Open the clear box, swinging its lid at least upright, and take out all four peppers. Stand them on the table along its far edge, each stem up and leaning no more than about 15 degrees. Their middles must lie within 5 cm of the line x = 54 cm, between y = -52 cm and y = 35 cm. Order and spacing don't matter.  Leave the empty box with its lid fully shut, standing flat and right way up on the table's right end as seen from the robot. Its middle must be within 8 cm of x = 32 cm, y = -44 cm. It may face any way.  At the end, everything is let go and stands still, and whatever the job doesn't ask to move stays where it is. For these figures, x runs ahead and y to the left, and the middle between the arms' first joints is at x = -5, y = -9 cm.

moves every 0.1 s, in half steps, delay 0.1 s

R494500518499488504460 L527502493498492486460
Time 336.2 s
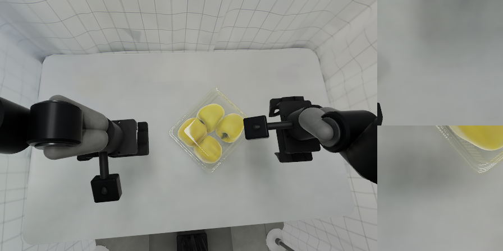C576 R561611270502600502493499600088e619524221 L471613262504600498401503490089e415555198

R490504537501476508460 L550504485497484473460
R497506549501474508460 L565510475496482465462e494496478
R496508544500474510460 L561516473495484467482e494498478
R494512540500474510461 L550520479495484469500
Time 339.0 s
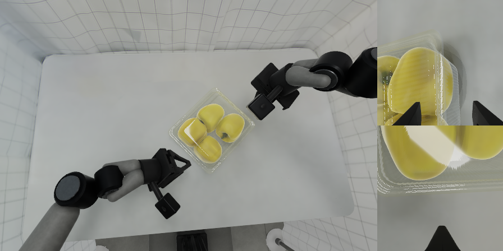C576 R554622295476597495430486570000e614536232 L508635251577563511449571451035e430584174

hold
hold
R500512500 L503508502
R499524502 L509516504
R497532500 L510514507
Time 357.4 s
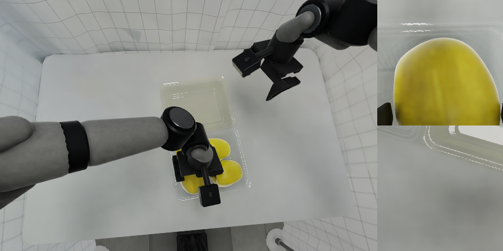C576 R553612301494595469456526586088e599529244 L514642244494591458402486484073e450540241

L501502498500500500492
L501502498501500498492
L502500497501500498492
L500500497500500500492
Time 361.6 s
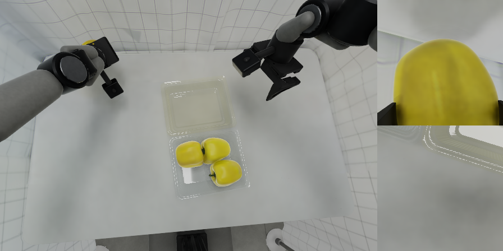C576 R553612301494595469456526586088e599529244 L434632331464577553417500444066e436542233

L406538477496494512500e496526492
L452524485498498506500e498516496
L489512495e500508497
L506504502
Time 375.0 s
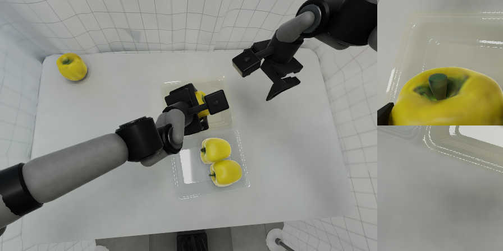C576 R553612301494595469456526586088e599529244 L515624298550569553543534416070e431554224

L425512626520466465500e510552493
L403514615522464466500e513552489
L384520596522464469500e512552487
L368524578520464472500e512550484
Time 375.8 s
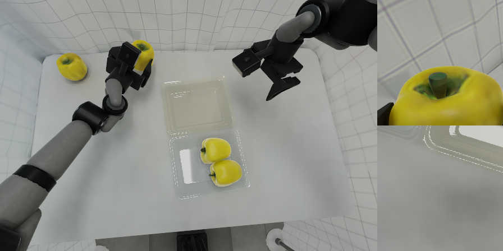C576 R553612301494595469456526586088e599529244 L469629335533526591587528460070e436573219

L387532485513474489500e512530484
L405524481512478494500e509524487
L431518483509484494500e507518490
L461510489505490496500e506510495
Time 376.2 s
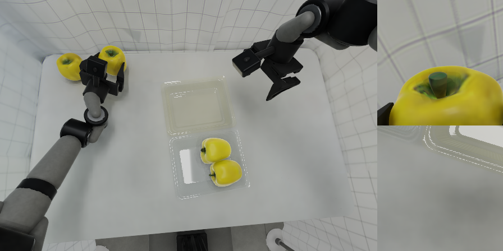C576 R553612301494595469456526586088e599529244 L448635332518516597594525478070e438579216

L484502496504496498500e503504500
L494494501
L494494501
L493494503
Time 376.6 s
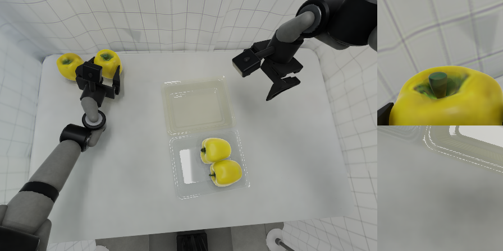C576 R553612301494595469456526586088e599529244 L445636331516514598595524481070e438580215

L496494502
L496494502
L496494502
L496496502
L497498500
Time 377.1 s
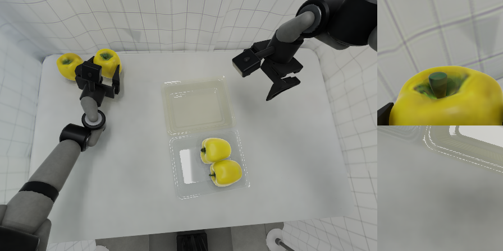C576 R553612301494595469456526586088e599529244 L445636331516514598595524481070e438580215

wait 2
L500506500
L499510502
L500512500
L507512500
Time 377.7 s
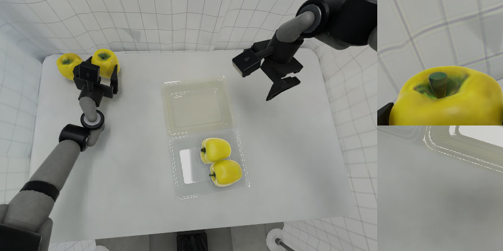C576 R553612301494595469456526586088e599529244 L443637331514513598595524483070e439581216

L507510500
L506512499
L507512497
L507510497499500502520
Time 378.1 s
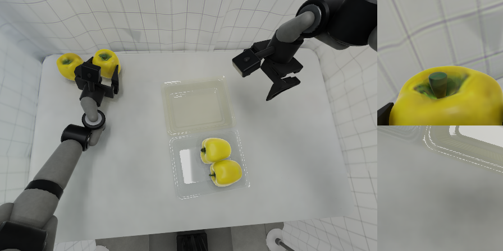C576 R553612301494595469456526586088e599529244 L443638332515513598595524483070e441582217

L507508497497500500520
L507506497498502499512
L502508497
L502508497
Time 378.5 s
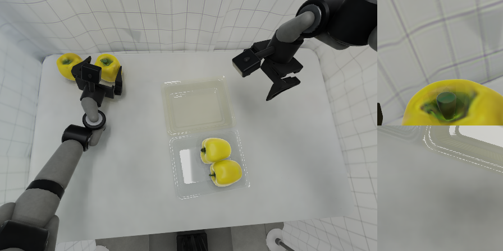C576 R553612301494595469456526586088e599529244 L444638332515513598595524482089e441582217

L504506498
L502506497
L501504498
hold
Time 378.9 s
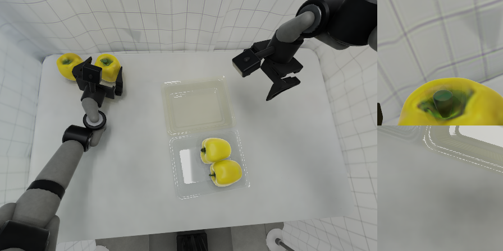C576 R553612301494595469456526586088e599529244 L444639332515513598595524482089e441582217

hold
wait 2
R491502486 L498498482
R481502472 L495494462
R472502457502502501500 L492494445490502493500
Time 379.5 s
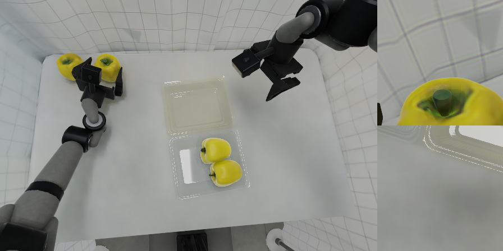C576 R552612300494595469457526587088e600529244 L444638330516513598595523482089e439581215

R467500454504506501500 L489496440479504485500
R473500456506508499500 L490490446476506482500
R475502460507510497500 L492490453474508481500
R478504465508510499500 L503492458472510480495
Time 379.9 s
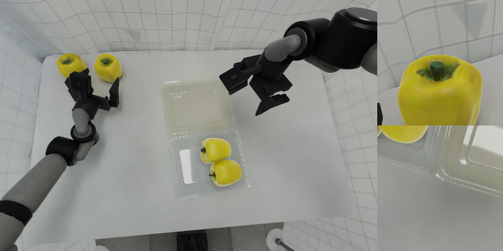C576 R546613291493596472461523589088e602526242 L444636320520523595597508477089e428573207

R478504465507510500500 L510492463472510477495
R480504466506510499500 L512488469474510479492
R481504469507510497500 L514488471474510479492
R479504470507510497500 L517492470474510479492
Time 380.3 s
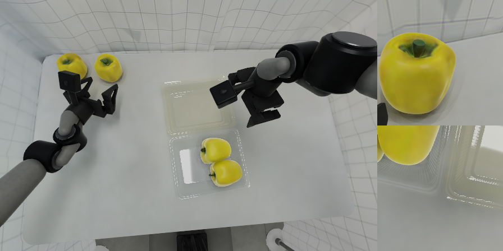C576 R541614285492597478468518593088e603525240 L446635313532537588595487471079e421563203

R481506469506508499500 L518494471475510477492
R484506471506508499500 L521496474473510476492
R482508470506510499500 L526496474472510477492
R484510471507510497500 L528492475474510479492
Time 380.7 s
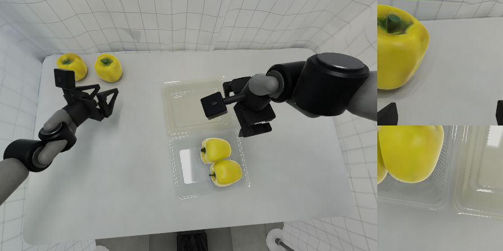C576 R537614280492598484474514596088e603525240 L450634308544546577589465470066e419556203

R482510470506508499500 L530492475473510476492
R481512469504508498500 L532496476473510476492
R479512468506508499500 L534498477473510476492
R479514468504508501500 L535500478473508476492
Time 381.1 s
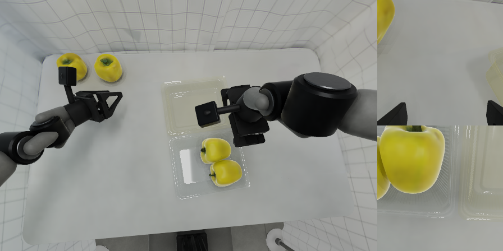C576 R535616275493599490482508598088e603527240 L456633303558550564579444473053e418553204

R481514469503508500500 L534500483475508477492
R481514472504510498500 L539500484475510477492
R478512472506508499500 L540500485473508476492
R479516470504508501500 L544500487474508474492
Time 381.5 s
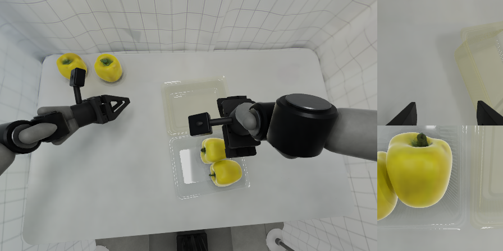C576 R532618271494600495489504599088e602532241 L464634298570551550566427482039e419553207

R480514476504508501500 L544498490476508475492
R481516474504508501500 L546502491476508475492
R480516476504508501500 L547502492476510475494
R482520477504508501500e488538506 L549506493476508475500
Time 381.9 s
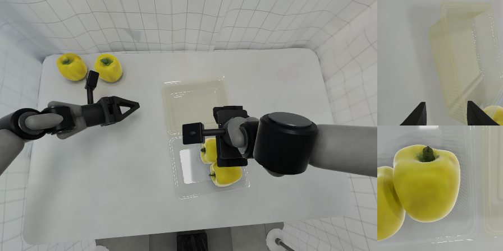C576 R529621267495600500495499600088e601539242 L473636294581546536551414494026e423558211

R484520478504508501500e487532505 L548504495479508478500
R489514485 L537502497486506485500
R494516488501504498500 L527504500491504491500
R496516495 L519508501493504493500
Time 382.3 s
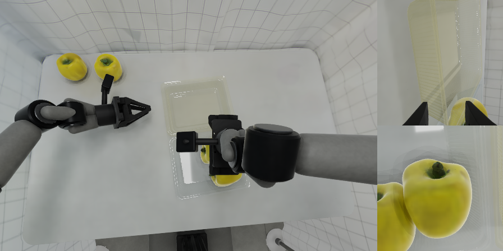C576 R526624264494600504500496600088e599545243 L481637293588538527539408504025e428563217

R495516494 L517510500492502494500
R498512496500502500500 L517506500494502495500
R500510497 L514504501495502496500
R498510496501502498500e493494507 L509504501497502498500
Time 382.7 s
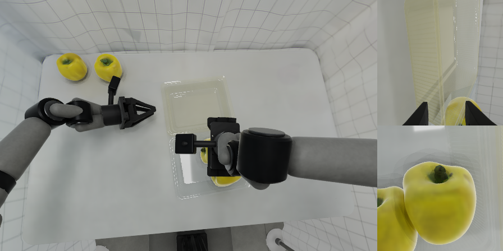C576 R526627262495600504501496600088e599548243 L484639293590536524535407508025e431565219

R497508500e491488509 L507502500
R497506500 L509502501497502498500
R496504502502502501500 L507504500
R497506500 L507502500497502498500
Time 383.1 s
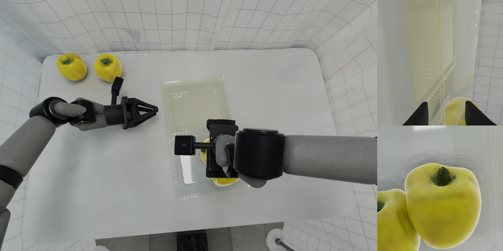C576 R526628262495600505502495600088e598548243 L486640293591534523533406510025e432567221

R498504496e495494504 L506500499
R500502497e496490505
hold
hold
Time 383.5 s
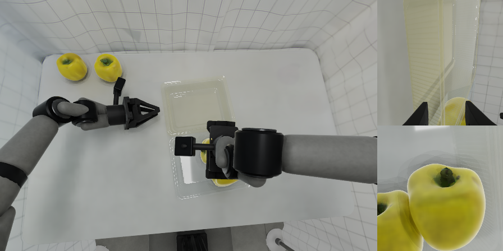C576 R526629261495600504503496600088e597548244 L487641293592534522532406511025e433567222

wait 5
R485514504
R470528511500504500500
R466538510
R470542503500506500500
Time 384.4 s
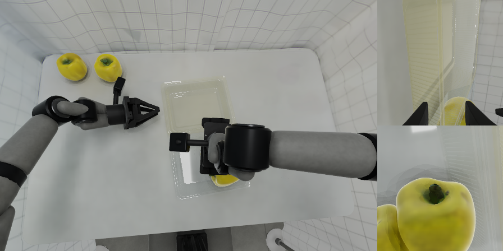C576 R522632264495600506504495600088e594551245 L487640293592534522532406510025e433567222

R486542502500506500500
R497542498498506499500e486514502
R514530498e499492502
R522514494
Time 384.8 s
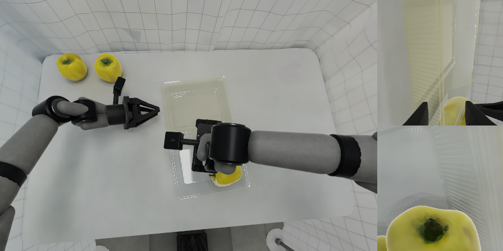C576 R520641265496600506509495599088e590557245 L487640293592534522532406510025e433567222

R527502500
R535502496
R522500494500500500495
R508498496500500500495
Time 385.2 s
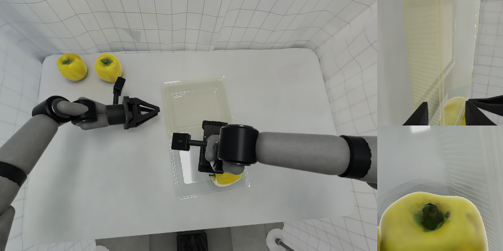C576 R525642265496600506509495599088e593554245 L487640293592534522532406510025e433567222

R499498494499500502492
R499498494499500502492
R499498494500500500492e499490502
R501500496500500500492e498490503
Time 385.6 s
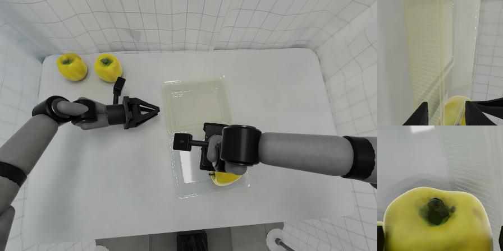C576 R525642264496600506509495599076e593554244 L487640293592534522532406510025e433567222

R501500498500500500492
R502500501500500500492
R503500500500500500492
R500500500500500500492
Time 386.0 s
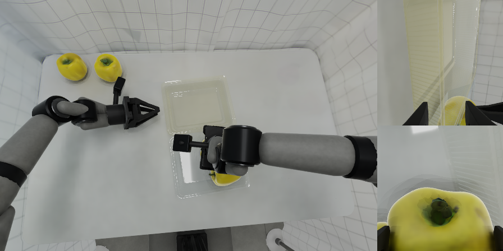C576 R525642264495600506509495599068e593553245 L487640293592534522532406510025e433567222

R500500500500500500495
R502502501500500500495
R503488500500500500506
R501476498
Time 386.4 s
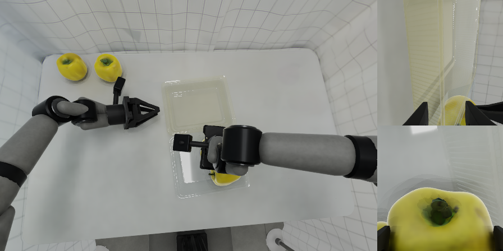C576 R525642264495600506509495599068e594552245 L487640293592534522532406510025e433567222

R502450501500500507500
R500432503498500516500
R507428507497500525500
R511436505496502529500
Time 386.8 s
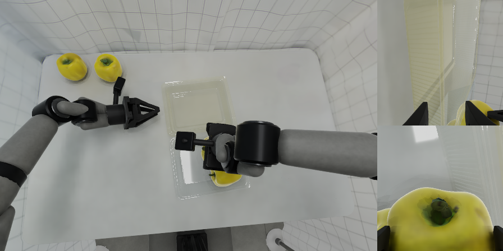C576 R525632264487599504509497600068e599545243 L487640293592534522532406510025e433567222

R515438503497502532500
R514438505497500532500
R513462507500500517500
R510486507
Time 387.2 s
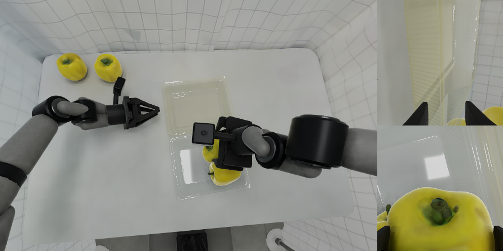C576 R526620264466594501510502599068e609534235 L487640293592534522532406510025e433567222

R497496500
R495496496
R495496496
R494496498
hold
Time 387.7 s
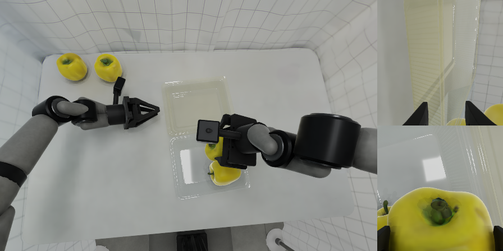C576 R527619264466594502510502600068e611532233 L487640293592534522532406510025e433567222

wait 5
R518494520506512509500
R535488540513524517500
R558492554514532518500
R557494551513532519500
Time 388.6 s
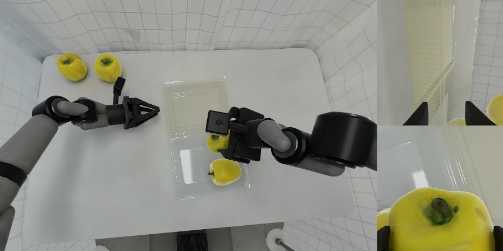C576 R530617270458590512519496598068e614531229 L487640293592534522532406510025e433567222

R536498528506520512500
R539500531505520511500
R543496546510524517500
R546500538509520509500
